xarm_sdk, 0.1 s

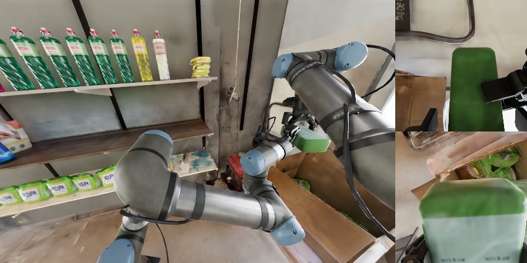R 414 -425 494, -24 0 -97, 0 -100 0, 87. L 393 -394 487, 62 -78 0, 0 1 100, 87. Camera -101 -26 761, 89 14 -43, 12 -99 -7
right.set_servo_cartesian([413.8, -424.7, 494.0, 179.9, 14.0, 0.2])
right.set_gripper_position(844)
left.set_servo_cartesian([393.3, -394.4, 487.4, 89.7, 0.3, 38.6])
left.set_gripper_position(843)

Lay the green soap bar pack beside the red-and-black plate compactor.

right.set_servo_cartesian([413.6, -425.0, 494.2, 179.9, 14.0, 0.1])
right.set_gripper_position(462)
left.set_servo_cartesian([401.2, -400.7, 486.4, 89.8, 0.1, 38.7])
left.set_gripper_position(847)
